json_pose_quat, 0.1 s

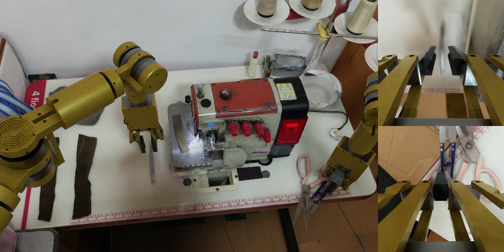R 315 -400 24, -6 -5 -100, 73 68 -8, 0. L 482 117 66, -6 -1 -100, 0 -100 1, 23. Camera 9 48 986, 50 -5 -86, -11 -99 0
{"right": {"position": [0.315, -0.400, 0.024], "rotation": [0.018, -0.400, -0.915, 0.038], "gripper": 0.000}, "left": {"position": [0.482, 0.117, 0.066], "rotation": [0.007, 0.999, 0.002, -0.032], "gripper": 0.023}}

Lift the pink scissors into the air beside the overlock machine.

{"right": {"position": [0.314, -0.403, 0.023], "rotation": [0.018, -0.399, -0.916, 0.041]}}
